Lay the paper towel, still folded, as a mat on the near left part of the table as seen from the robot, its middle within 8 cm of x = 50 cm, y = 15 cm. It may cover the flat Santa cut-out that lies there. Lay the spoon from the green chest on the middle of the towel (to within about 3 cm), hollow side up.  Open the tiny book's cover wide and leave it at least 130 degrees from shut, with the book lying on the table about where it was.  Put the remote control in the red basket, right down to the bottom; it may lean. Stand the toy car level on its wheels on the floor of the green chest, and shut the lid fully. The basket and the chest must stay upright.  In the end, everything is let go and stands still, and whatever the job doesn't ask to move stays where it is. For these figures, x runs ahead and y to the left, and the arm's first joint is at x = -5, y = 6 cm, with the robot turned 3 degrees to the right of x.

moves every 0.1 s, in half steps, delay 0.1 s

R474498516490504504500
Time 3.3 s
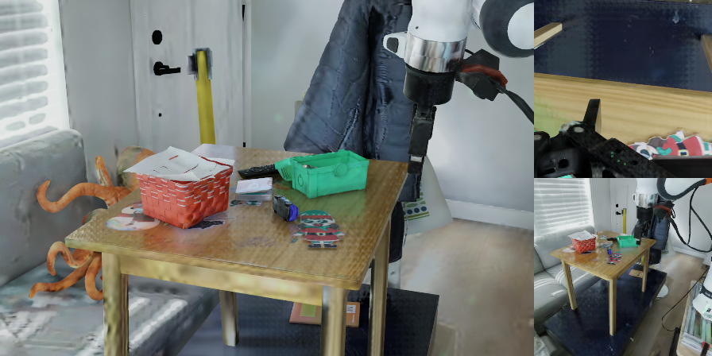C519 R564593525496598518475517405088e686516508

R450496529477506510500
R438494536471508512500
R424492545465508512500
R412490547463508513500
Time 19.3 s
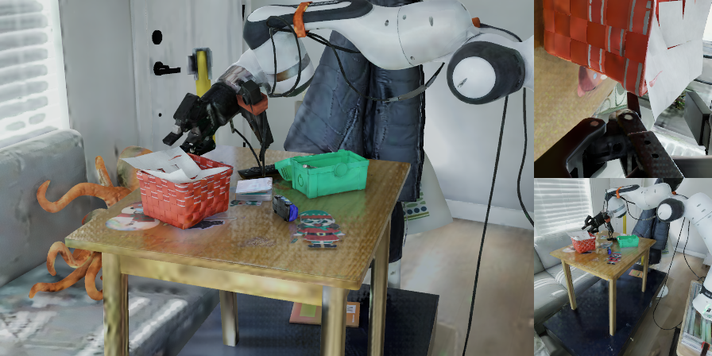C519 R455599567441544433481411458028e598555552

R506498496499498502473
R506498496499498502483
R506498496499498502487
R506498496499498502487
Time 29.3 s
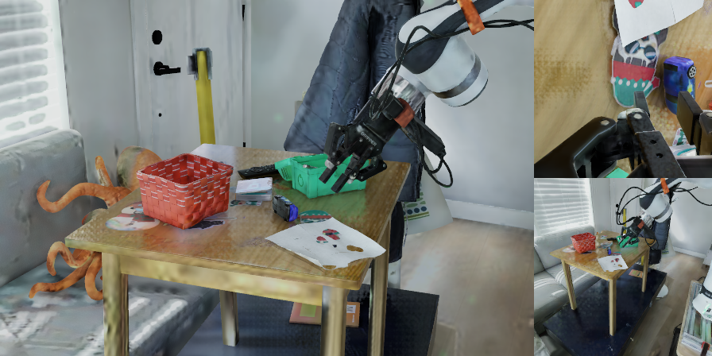C519 R530607550440576476425436485027e666511521

R518456546477540467500
R517460550475540464500
R516464552475540464500
R514470553475540464493
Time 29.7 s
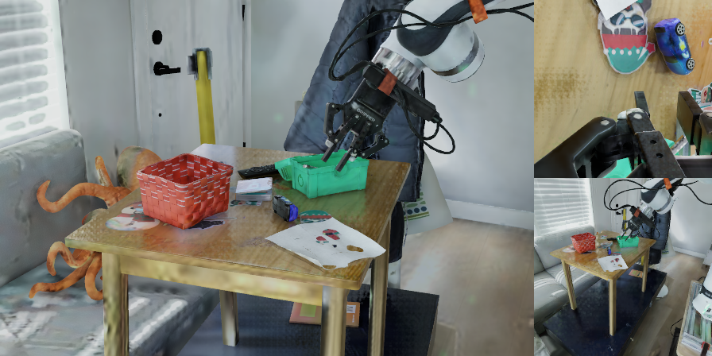C519 R532601558447582479415447507027e666511519

R510476556476540463493
R508484557476540463494
R508488557477540461500
R508492557477540461500
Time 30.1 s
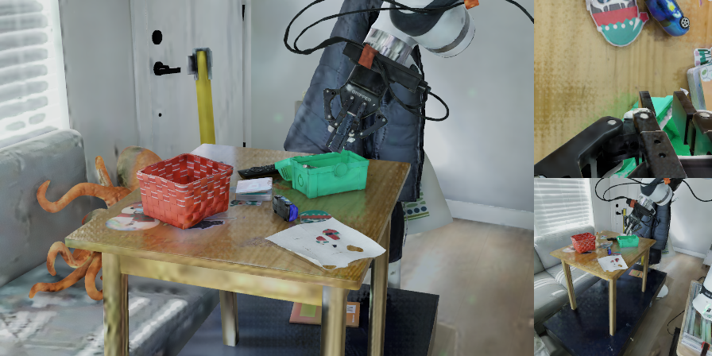C519 R533596567456588480412463530020e662511521

R508494557477540461500
R503498540481528471500
R505498536483526472500
R506500533484526474500
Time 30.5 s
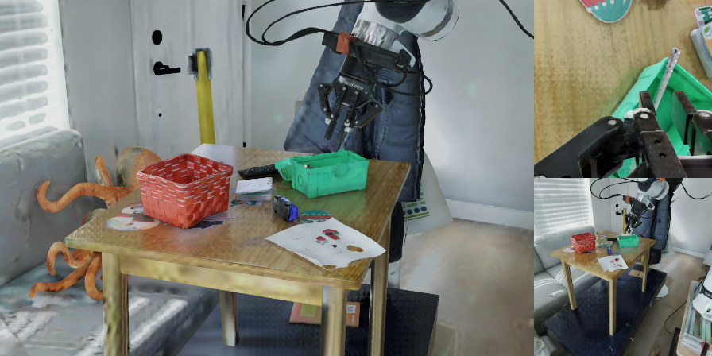C519 R533596574464591479414477547020e656512524

R509498532485526473500
R510498523489518478500
R509496521488516480500
R510496517490514483500
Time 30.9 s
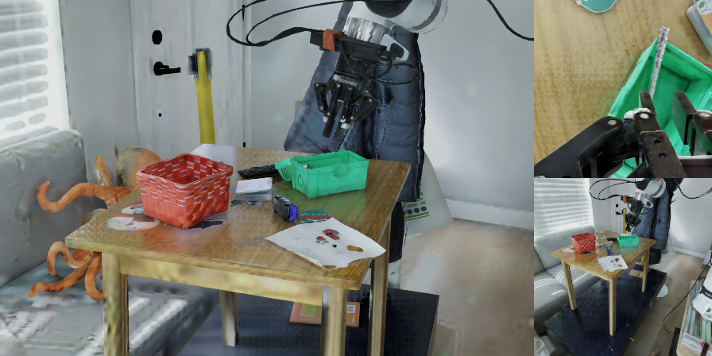C519 R533596578470593478418487556020e651513527

R512496518490514483500
R514496519490514483500
R514496519490514481500
R514496519490514483500
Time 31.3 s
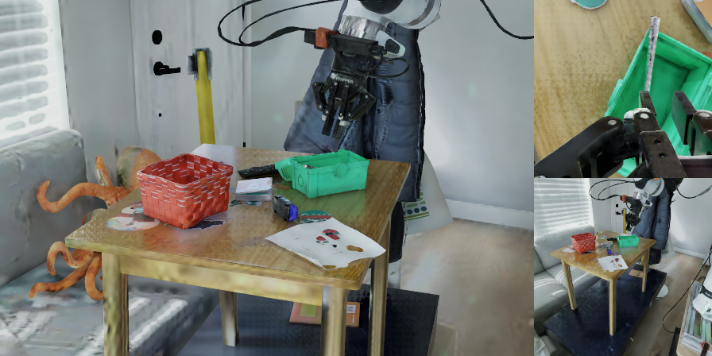C519 R533595581473593476422493562020e648513529

R512496513491510486500
R512498507494506489500
R512498503496504490500
R513498499495502491500
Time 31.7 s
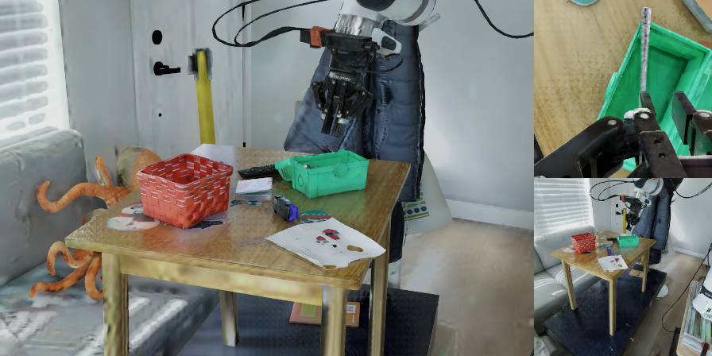C519 R533595583475594476424496565020e646514530

R514496497495502491500
R514496497497502492500
R512498498498502495500
R507498498
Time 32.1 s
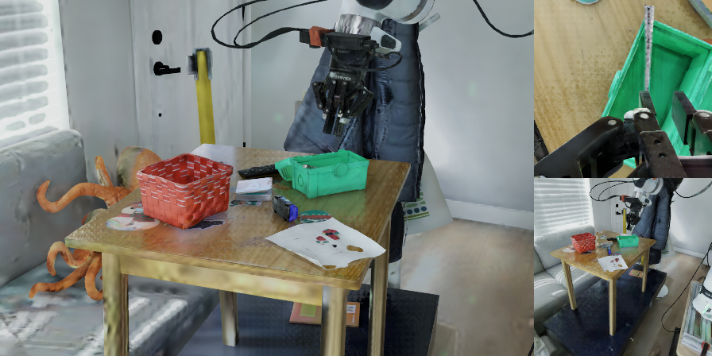C519 R534595583477594474424499565020e646514531

R505500498
hold
hold
hold
